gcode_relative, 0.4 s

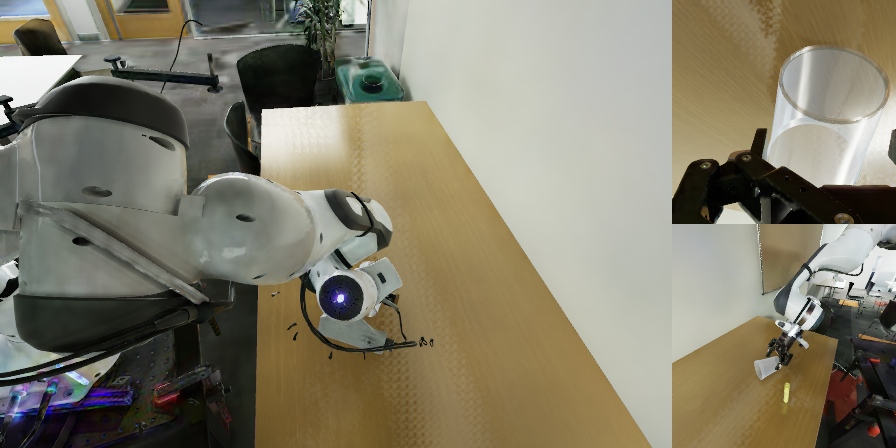R 587 -2 55, 40 48 -78, -76 65 1, 88. Camera 324 -467 798, 25 67 -70, 94 -35 1

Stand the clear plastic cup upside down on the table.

G91 G1 X-0.5 Y-0.2 Z-0.2 A0.0 B0.0 C0.0 S87.9
